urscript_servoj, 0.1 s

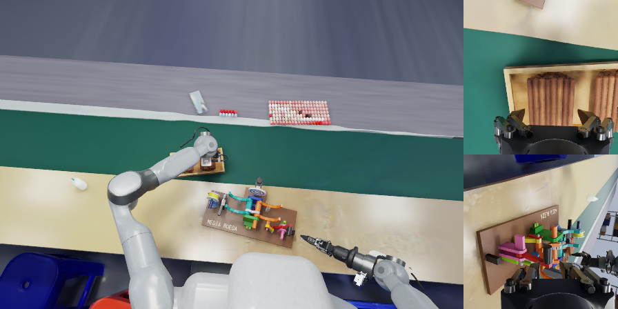R joints -11 -30 -65 124 -61 32 34, 253 -248 191, 40 78 -49, 8 50 86, 34. L joints -25 -58 76 -73 32 -31 57, 630 192 60, 24 6 -97, -16 99 2, 88. Camera 69 37 1256, 44 2 -90, 8 -100 1
servoj([-0.1980, -0.5295, -1.1425, 2.1604, -1.0604, 0.5552, 0.6017]) # right
rq_move(158) # right
servoj([-0.4338, -1.0123, 1.3238, -1.2662, 0.5638, -0.5458, 1.0029]) # left
rq_move(4) # left

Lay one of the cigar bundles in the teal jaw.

rq_move(156) # right
servoj([-0.4281, -1.0165, 1.3265, -1.2543, 0.5711, -0.5444, 0.9920]) # left
rq_move(1) # left
